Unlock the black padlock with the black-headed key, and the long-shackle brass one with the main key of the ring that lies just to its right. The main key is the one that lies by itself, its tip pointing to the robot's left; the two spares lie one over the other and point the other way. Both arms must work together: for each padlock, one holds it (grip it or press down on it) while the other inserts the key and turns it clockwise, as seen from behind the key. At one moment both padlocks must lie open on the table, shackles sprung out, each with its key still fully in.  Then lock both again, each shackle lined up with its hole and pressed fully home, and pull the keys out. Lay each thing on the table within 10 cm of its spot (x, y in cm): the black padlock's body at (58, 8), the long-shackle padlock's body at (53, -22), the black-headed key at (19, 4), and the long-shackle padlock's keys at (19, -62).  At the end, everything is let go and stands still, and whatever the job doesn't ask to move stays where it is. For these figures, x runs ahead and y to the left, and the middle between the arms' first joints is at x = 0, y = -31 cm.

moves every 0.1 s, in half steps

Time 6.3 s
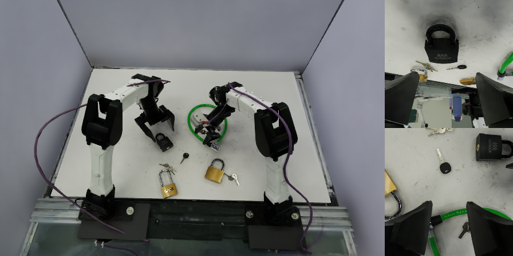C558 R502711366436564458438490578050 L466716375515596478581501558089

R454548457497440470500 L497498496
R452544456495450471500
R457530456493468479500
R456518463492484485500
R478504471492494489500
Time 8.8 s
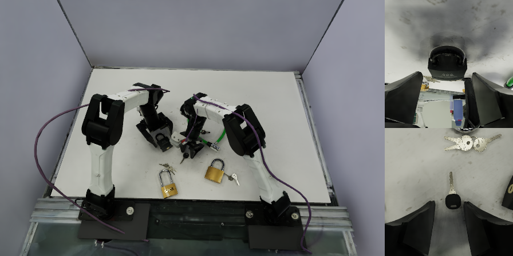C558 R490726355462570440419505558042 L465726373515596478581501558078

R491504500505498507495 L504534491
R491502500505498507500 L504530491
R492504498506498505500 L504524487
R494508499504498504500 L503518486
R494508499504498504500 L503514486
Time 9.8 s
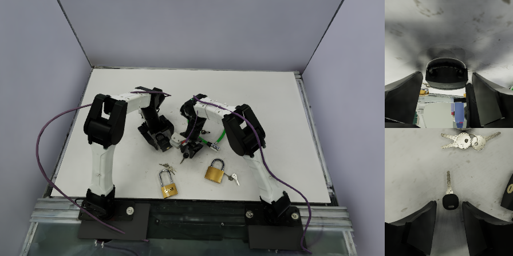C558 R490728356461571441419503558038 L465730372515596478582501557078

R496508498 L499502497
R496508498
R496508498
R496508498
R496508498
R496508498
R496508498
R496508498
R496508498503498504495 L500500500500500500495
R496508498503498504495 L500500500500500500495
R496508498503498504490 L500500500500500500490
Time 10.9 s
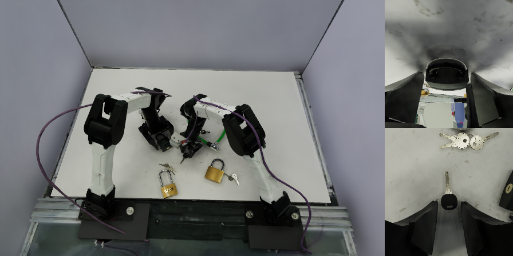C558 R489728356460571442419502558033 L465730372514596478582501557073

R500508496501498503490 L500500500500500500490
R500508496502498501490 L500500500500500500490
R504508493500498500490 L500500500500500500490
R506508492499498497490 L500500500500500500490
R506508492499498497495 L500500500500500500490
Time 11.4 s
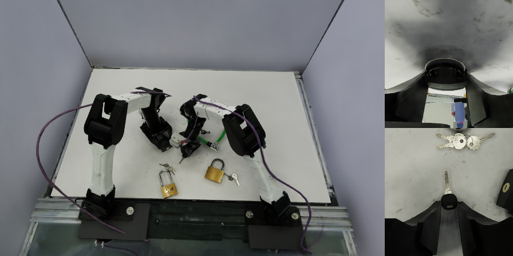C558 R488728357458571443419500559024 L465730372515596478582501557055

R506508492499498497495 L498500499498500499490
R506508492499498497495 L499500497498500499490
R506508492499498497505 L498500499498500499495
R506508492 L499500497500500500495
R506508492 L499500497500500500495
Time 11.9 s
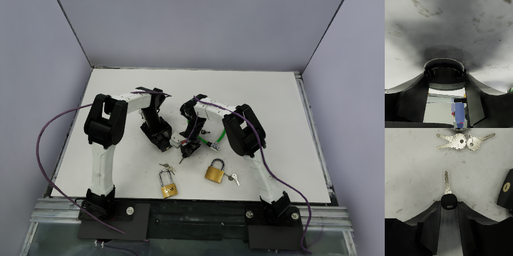C558 R488728356458570443419500559024 L465730372515596478582501557054

R506508492 L499500497500500500505
R506508492
R505508494
R505508494
R505508494
R505508494
R505508494
R506506492499498497514
R504504491499498497508
R501504489499498497510
R495504491
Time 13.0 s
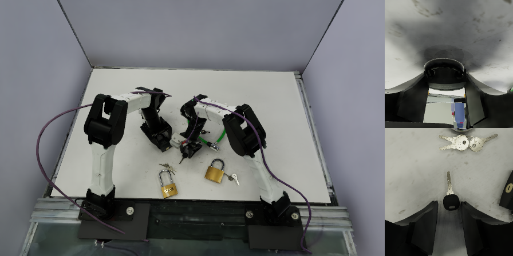C558 R489728356459570442419501559034 L465730372515596478582501557054

R497504492
R497504492
R497504492
R497504492
R497504492
R497504492
R497504492
R497504492
R495502493
R493500492
R493500492
R495500493
R494500495
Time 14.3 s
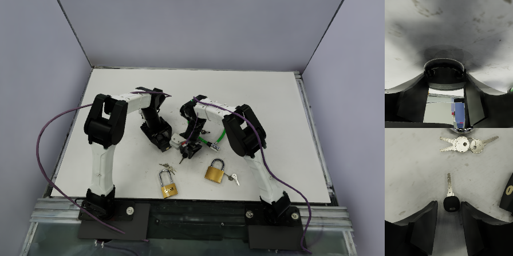C558 R489728355459570442419501558035 L465730372515596478582501557054

R496500496
R496500498
R496500498
R496500498
R496500498
R496500498501500498495
R496500498501500498495
R496500498501500498495
R500500496499500497490
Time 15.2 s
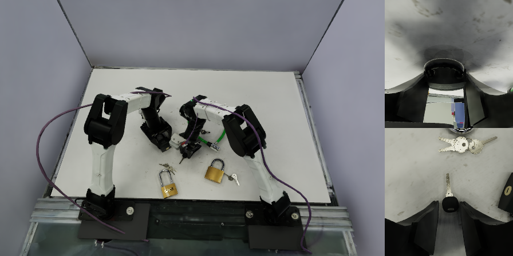C558 R488728355459571442419500558029 L465730372515596478582501557054

R500498496499500497495
R500498496499500497490
R502500496499500497490
R502500496499500497495
R504498497499500497495
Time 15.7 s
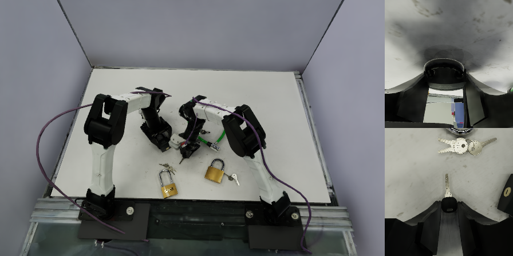C558 R488728355459571442418500558024 L465730372515596478582501557054

R504498497499500497495
R504498497499500497505
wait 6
R504474497 L503474499
R504448497 L504448500500498500500
R504432497499512497500 L527432504500486500500
R503416504502526501500 L547418512500472500500
R502418510504540506500 L571410524505462498500
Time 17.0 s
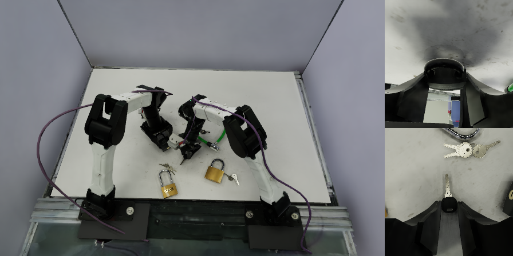C558 R489724352460571442421506561024 L468727372513596476579504561054

R503424513507552508500 L582410525506454496500
R496440516508558511500 L563422518505462494500
R490454524507562512500 L540434513504472493500
R487458531508564515500 L525440512504482491500
R484458537508564515500 L520442514505488489500
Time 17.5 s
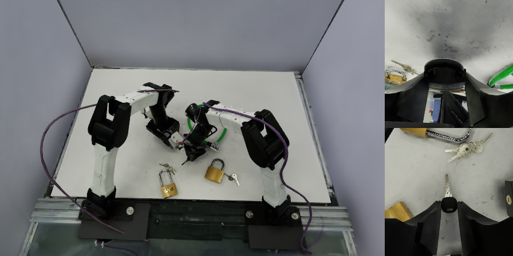C558 R493719348448574457444508582024 L475723372513597478569507572054

R485456539510566516500 L520444514508492488500
R486454542513566515500 L520444514508494488500
R487454545514566516500 L516450512508496488500
R487452545515564514500 L512464508504498491500
R485452544515564514500 L505486503
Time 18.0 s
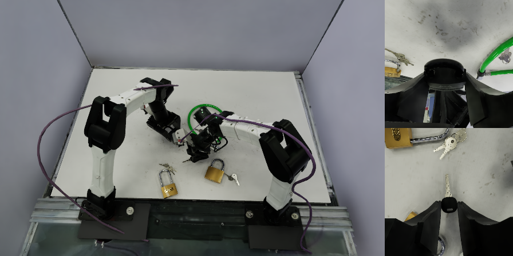C558 R496717348437575480478508597024 L477716374519597482567500574054

R487452545515564514500
R487452540515564514500 L496510498
R487452540515562514500 L497510501
R487450540515564514500 L496510503
R489450541515564514500 L496510503
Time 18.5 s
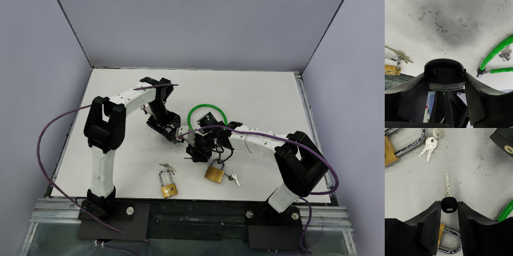C558 R497715349436577504513505599024 L477715374519596482567500574054

R490450538515564514500 L497510501
R492450538515564514500 L497510501
R494450539517566515500 L500510500
R494448539518566513500 L500510500
R496450540518566513500 L500510500
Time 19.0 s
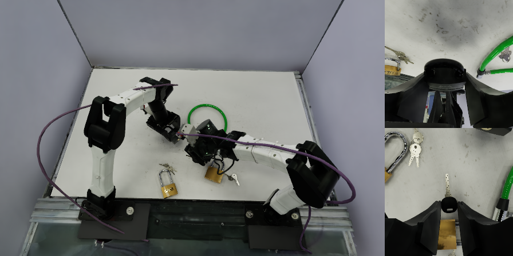C558 R499713348444578527546502589024 L477716374519596481567501574054

R496448540517566515500 L500506500
R497452543515568514500
R496454545515568514500
R489458546515552514500
R482460549515538514500
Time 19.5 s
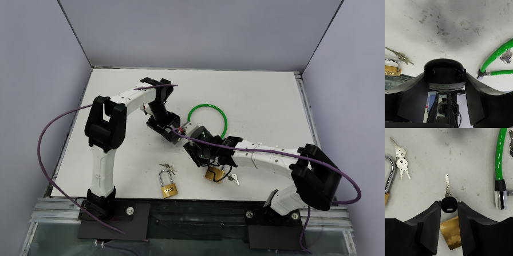C558 R500711349457578546572499570024 L477716374519596481567502574054

R476460553513524513500
R470462552513518513500
R464460551513512513500
R464460551513510513500
R465458548515508514500
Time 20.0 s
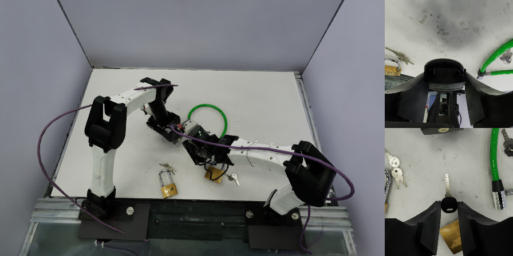C558 R499712352461578549577498564024 L477716374519596481567502574054

R470458543515506514500
R473456540515506514500
R472456538515506514500
R472456538515506514500
R472456538515504514500
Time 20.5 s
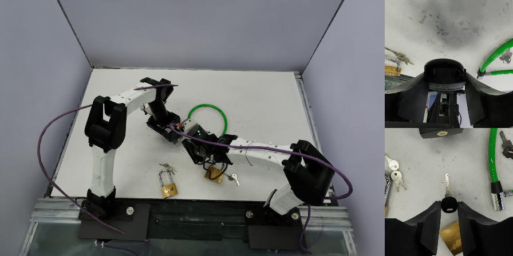C558 R498711353461577550577498563024 L477716374519596481567501574054

R473460536513504513500
R480470526510502512500
R488484514506502505500
R497496505
R501502503
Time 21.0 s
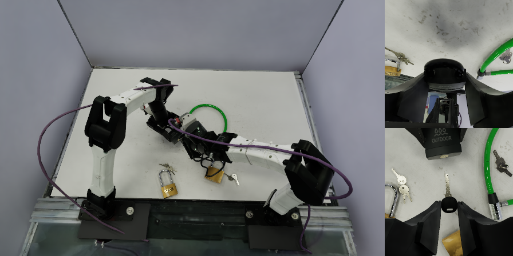C558 R495707357458572555578499562024 L477716374519596481567501574054

hold
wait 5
R496508504501498503500
R491514509503498504500
R489520513
R494522508503498504500
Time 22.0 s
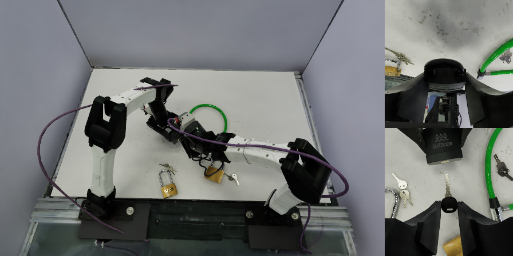C558 R493708358456570556579499562024 L477716374519596481567501574054

R496522507
R497522505
R501530503500498500500
R504532500
R505528498
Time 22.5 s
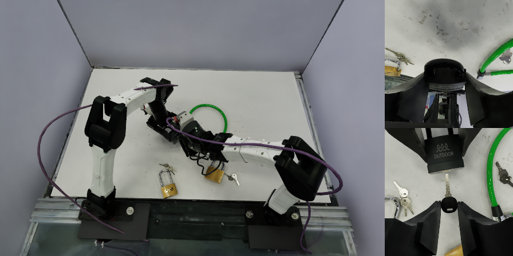C558 R490708361455568558579500562024 L477716374519596481567501574054

R508526497
R509528495
R512526495
R512524493
R513522491
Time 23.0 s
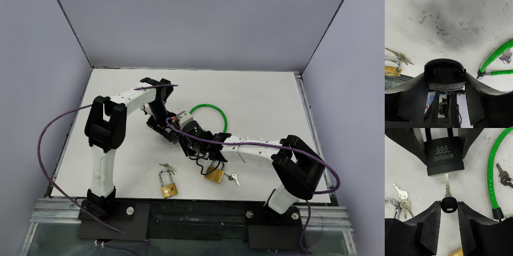C558 R490709361455568558579500561024 L477716374519596481567501574054

R513522491
R513522491
R512520490
R508514493
R501506494
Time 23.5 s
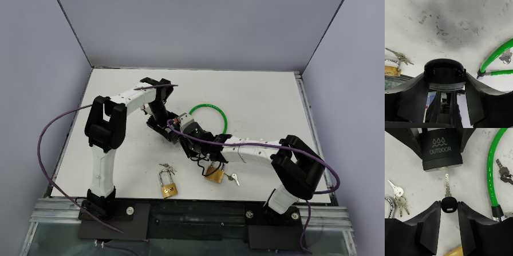C558 R492712361456569557579499562024 L477716374519596481567501574054

R500502496
hold
hold
hold
hold
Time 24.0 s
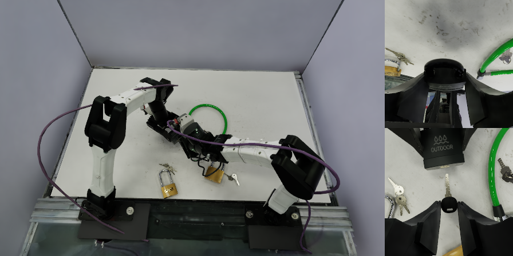C558 R492712360455569556578500563024 L477716374519596481567501574054

hold
R500496500
R500494500
R500494500
R500494500
R500494500
R500494500
R499494502
R500494500
R500494500
R500496500
R500496500
R499494502
R499494502
R499494502
R498494504
R496492503
R496492503
R498494504
R496494503
R496496503
R496496503
R496496503
R499496502
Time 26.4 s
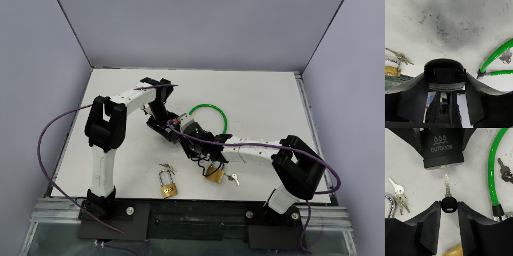C558 R492712360455569556578500563024 L477716374519596481567501574054

R499498502
hold
hold
R500502500
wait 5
R500504500
R500504500
R500504500
R500504500
R500504500
R501506498
R501506498
R503506499
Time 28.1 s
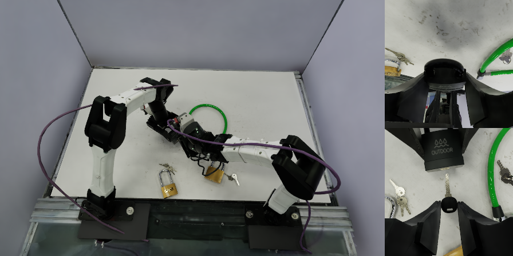C558 R491711361455569557578500562024 L477716374519596481567501574054

R504508497
R504508497
R504508497
R504508497
R504508497
R504508497
R504508497
R504506497
R501504498
hold
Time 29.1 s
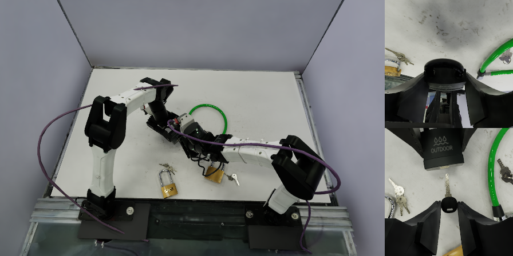C558 R491712360455569557578500562024 L477716374519596481567501574054

hold
L523500480500508500490
L549500460500518500490
L543500463500516500490
L532500471500512500490
R499500502502500501506 L510500489
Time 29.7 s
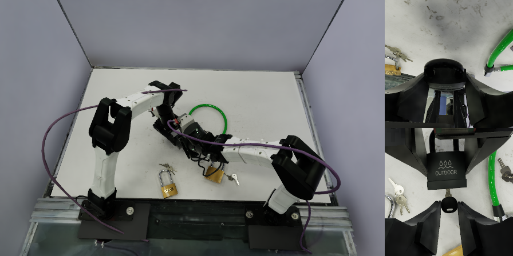C558 R492712360455569556578500563024 L483716369517597480574501568054

hold
hold
hold
hold
R496498504
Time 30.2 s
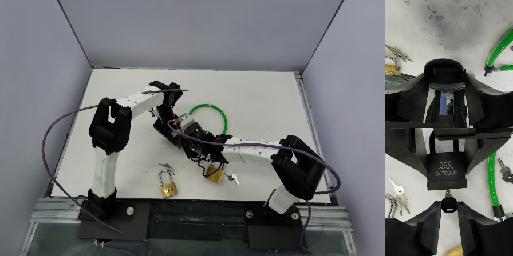C558 R491712360455569557578500563024 L483716369517597480573501568054

R493498510
R489496513
R486494515
R485490517 L502498496
R484486519 L504498496
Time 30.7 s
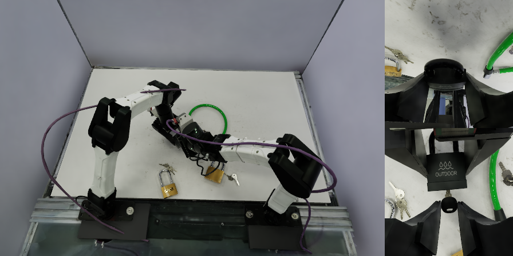C558 R490713362455569557578500562024 L482717370516597481573502569054

R488486514 L508496493
R492486512 L508496493
R495486511 L508496493
R495486511 L507496495
R493486510 L506496496
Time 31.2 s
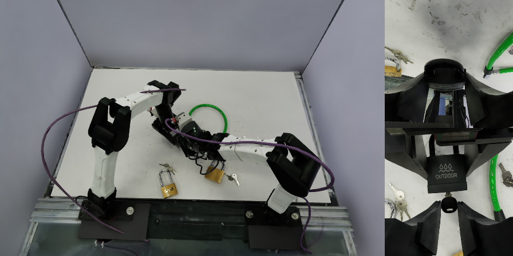C558 R490713362455569557578499562024 L482717370516597481573502569054

R493486510 L504496496
R493486510 L504496496
R494488508 L502498496
R495490506
R495490506
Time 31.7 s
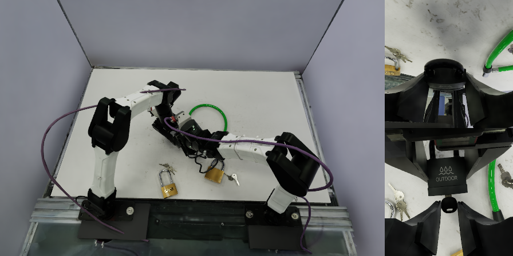C558 R489712363456570556578499563024 L483717370517596480572501569054

R496490504
R496490504
R496490504
R496490504
R496492504
R496492504
R496492504
R496492504
R496492504
R496492504
R496492504
R496492504
R496492504
R496492504
R496492504
R496492504491500513490
R497492505480500526490
R497494505469500536490
R497494501464502540490 L502500496
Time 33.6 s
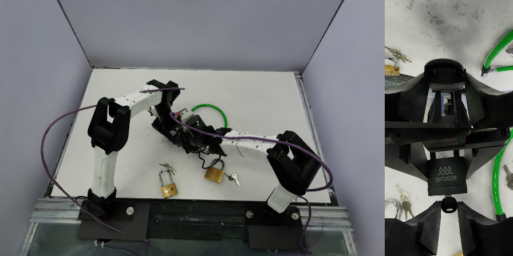C558 R489712364448571549577513563024 L482716371518597481572500570054

R499496497464502542490 L502500492
R498496495463502544490 L501502489
R496498494462502546490 L501504489
R495500493459502547490 L499506488
R493500492459502547490 L498506490
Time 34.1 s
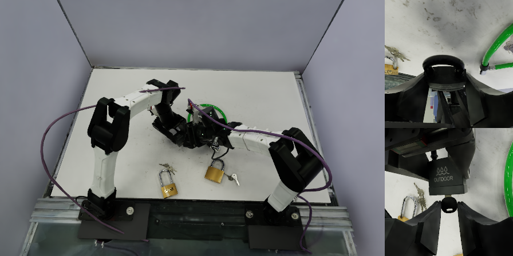C558 R490711364433566533571544556024 L483715371519596481572499570054

R489502495459502547490 L495508491
R489502495471502537490 L495508491
R489500495480502526490 L495508491
R489500495490502515490 L497508492
R491500496495502511490 L499508493
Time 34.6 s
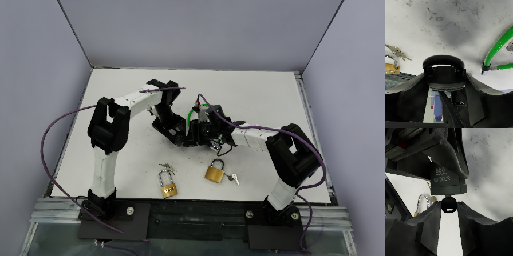C558 R490711364424560525563561548024 L483715370518596481572501570054

R494500499496502509490 L500508496
R494500499496502507490 L500508496
R494500499498502508490 L501508498
R493500501498502508490 L501508498
R495500502499502506490 L501508498
